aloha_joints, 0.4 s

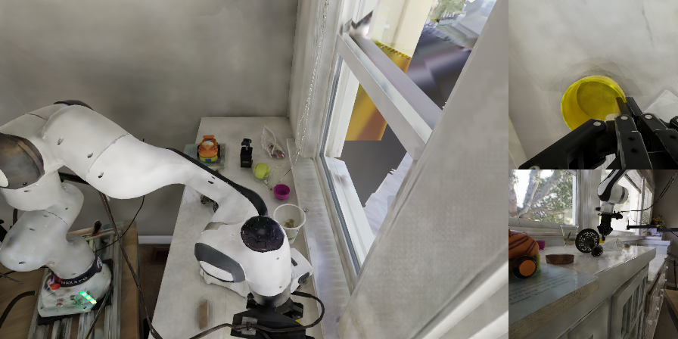R joints -20 13 -18 -111 8 131 -101, 511 -383 40, 11 -7 -99, -85 51 -13, 4. Camera 375 -617 753, 24 71 -66, 95 -32 0
[-0.349, 0.233, -0.318, -1.932, 0.140, 2.293, -1.765, 0.04]

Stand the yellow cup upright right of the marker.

[-0.353, 0.232, -0.318, -1.963, 0.149, 2.350, -1.779, 0.28]
